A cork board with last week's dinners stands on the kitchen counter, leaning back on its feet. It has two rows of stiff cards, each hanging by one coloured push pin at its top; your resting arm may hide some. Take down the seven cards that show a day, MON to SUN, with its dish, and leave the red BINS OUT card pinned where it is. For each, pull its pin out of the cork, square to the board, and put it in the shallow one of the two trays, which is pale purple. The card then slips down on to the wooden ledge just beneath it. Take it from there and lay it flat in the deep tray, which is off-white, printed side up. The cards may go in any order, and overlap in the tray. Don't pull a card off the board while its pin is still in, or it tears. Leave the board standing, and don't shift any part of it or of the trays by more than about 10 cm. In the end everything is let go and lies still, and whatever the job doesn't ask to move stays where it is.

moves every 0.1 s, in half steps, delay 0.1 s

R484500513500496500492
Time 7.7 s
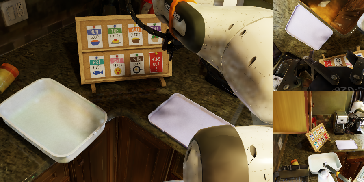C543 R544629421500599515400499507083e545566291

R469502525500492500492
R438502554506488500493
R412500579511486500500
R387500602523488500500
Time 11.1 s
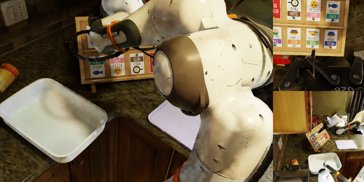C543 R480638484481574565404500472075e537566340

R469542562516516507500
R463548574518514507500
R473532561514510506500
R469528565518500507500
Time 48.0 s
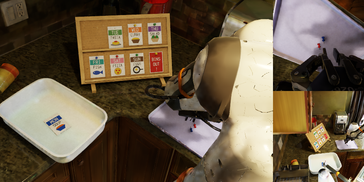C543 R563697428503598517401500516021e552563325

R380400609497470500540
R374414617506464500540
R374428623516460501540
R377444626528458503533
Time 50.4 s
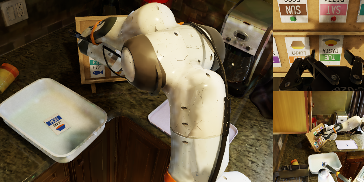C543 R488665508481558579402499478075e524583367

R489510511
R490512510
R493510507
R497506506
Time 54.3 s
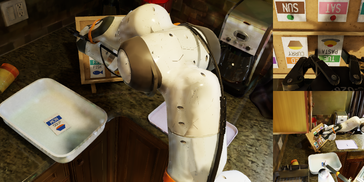C543 R487666510482558579403500477061e522584367

R500488486
R503476472
R494456435499494499490
R487442402496490499490
R470444368484474496490
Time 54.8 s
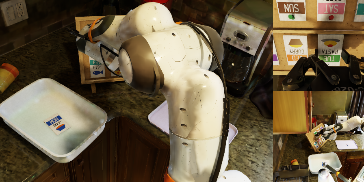C543 R487663506481558579403500476061e523581364

R459452346472460492490
R450466337462452487490
R450478337459448482490
R445498337455452477490
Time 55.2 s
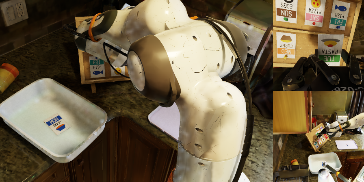C543 R479656488469569566410502456061e528571349

R436514340455456475490
R426528344455462469490
R416536349458468466490
R412548359458480463490
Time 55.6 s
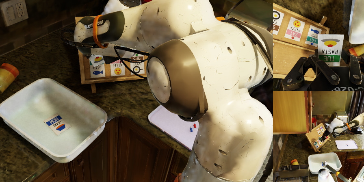C543 R470658466466585541423500437061e534566338

R408556366459488462490
R407568381460500460490
R405578397462508459490
R408600417467512462490
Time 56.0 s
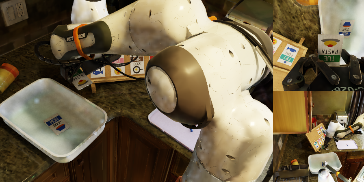C543 R458666439480597516431498428061e533565335

R408620431475510466490
R419634453486504477490
R429642466494500486490
R448630487500498492490
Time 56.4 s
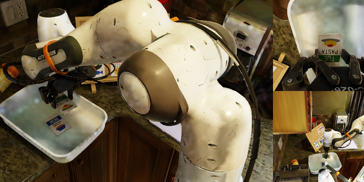C543 R445685421498600499429498429061e521570341

R458618500
R469592509
R475574514
R477544514506504503490
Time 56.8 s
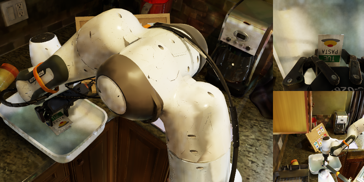C543 R442701418501600497431499427061e512575346

R479522513504504504490
R480508511504504504490
R480504511503504503490
R482504510503504503490
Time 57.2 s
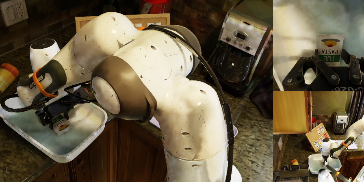C543 R441706418502600498431500427061e510577347

R482504510503504503490
R482504510
R486504508
R490504507
R492504506
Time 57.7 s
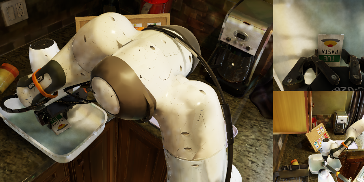C543 R440706419500600499430500428061e510577347

R494502506
R497500503
hold
hold
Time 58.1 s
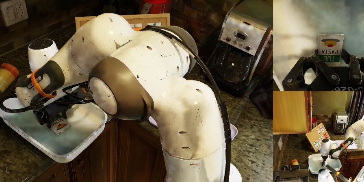C543 R439706420500600500430500429061e509578348

hold
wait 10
R503498497500500500514
R503496497500500500514
R504468501500500500514
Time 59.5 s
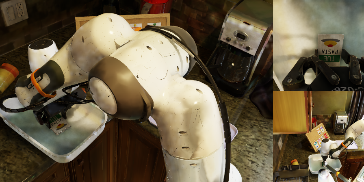C543 R439706420500600500430500429061e509578348

R507440504500502500509
R521398521500506500500
R534366537500510500500
R555356558504516501500
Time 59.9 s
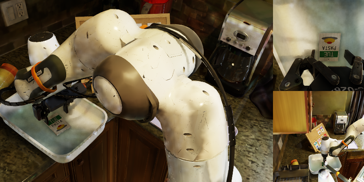C543 R440698421500600499429499430075e512575346

R571356573506520503500
R585374590516530510461
R593388602524536516461
R599404607534540520463
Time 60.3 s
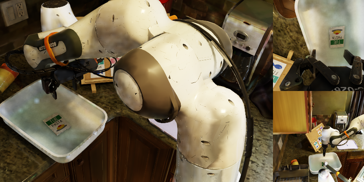C543 R449676432496600502421498438068e522570342

R603416609542542523473
R608428610548542523482
R609434609552540521492
R610442610554534520500
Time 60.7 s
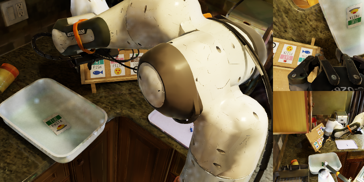C543 R462663449488597520411499454035e530567339

R608446610552528518500
R606454614552520518500
R605458619554516517500
R602466624554508514500
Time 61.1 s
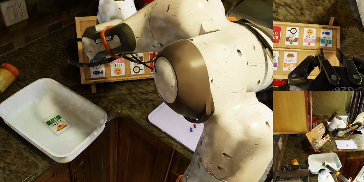C543 R481653470484585551404499471035e537565337

R598474629555504513500
R579488624547498507500
R559502602534498503500
R544510592528496500500
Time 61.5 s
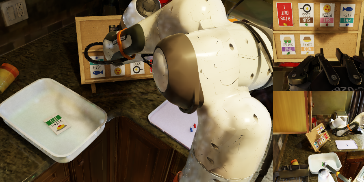C543 R497647487480568570403497475035e537567342

R534502588525496500500
R541504609521500501500e524542592
R552512629517504500500
R543524630511506500500
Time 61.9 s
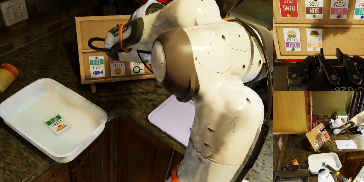C543 R503649498480562576403499475035e537570351

R523536624510502499500
R500538602510498499500
R493534583508498497500
R494520559508496497500
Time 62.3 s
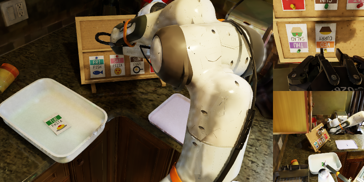C543 R508653510482560578402498479035e538576361

R496508541507496496500
R497498528508496494500
R499496521507496496500
R499496518507496496500
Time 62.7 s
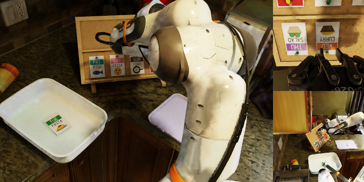C543 R507656516481560578402497479035e538580366

R499500516507496496500
R500502514506498497500
R501504510
R501502507
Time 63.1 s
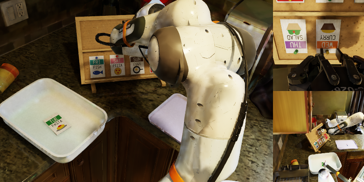C543 R507655517481558579403499477035e538581367

hold
hold
R500496497
R500498497
